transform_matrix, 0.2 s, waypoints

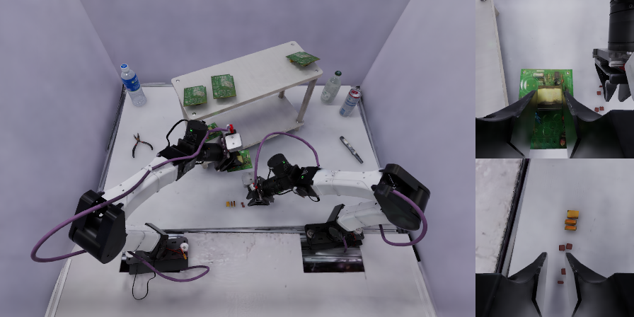R 126 -18 76, -7 83 -56, 100 9 0, 19. L 229 11 196, 12 -91 -40, -99 -9 -10, 27. Camera -204 70 941, 50 -7 -86, -10 -99 1
right matrix: -0.046 0.996 -0.072 0.126 0.556 0.086 0.827 -0.018 0.830 -0.002 -0.558 0.076; gripper: 0.019
left matrix: -0.059 -0.991 0.124 0.229 -0.411 -0.089 -0.907 0.011 0.910 -0.105 -0.402 0.196; gripper: 0.027

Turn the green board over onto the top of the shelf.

right matrix: 0.061 0.991 0.119 0.144 0.228 -0.130 0.965 -0.066 0.972 -0.032 -0.233 0.203; gripper: 0.035
left matrix: -0.638 -0.742 0.206 0.211 -0.313 0.006 -0.950 0.005 0.703 -0.671 -0.236 0.244; gripper: 0.012
